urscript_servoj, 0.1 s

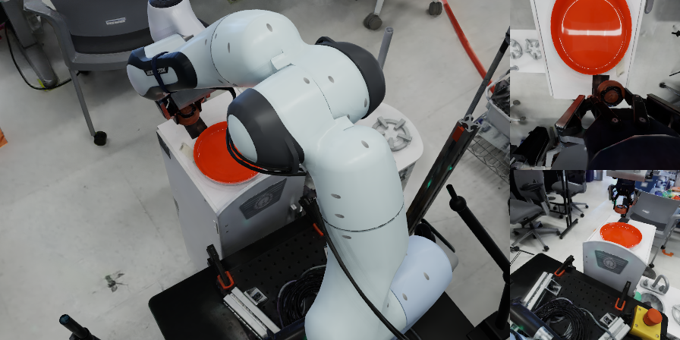R joints 8 26 -3 -105 1 131 -4, 639 58 70, -1 0 -100, -15 99 0, 60. Camera -154 296 1068, 48 -26 -84, -47 -88 0
servoj([0.1449, 0.4547, -0.0602, -1.8393, 0.0191, 2.2927, -0.0706])
rq_move(80)

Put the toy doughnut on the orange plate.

servoj([0.1607, 0.3446, -0.0838, -2.0070, 0.0244, 2.3513, 0.0026])
rq_move(196)
